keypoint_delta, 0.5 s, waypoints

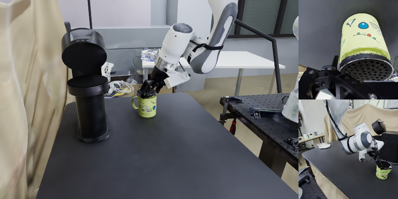R 3 358 886, -35 88 32, -68 0 -74, 83. Camera 460, 0 39 92, 100 0 0

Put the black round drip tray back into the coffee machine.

R493477473470500471525499527
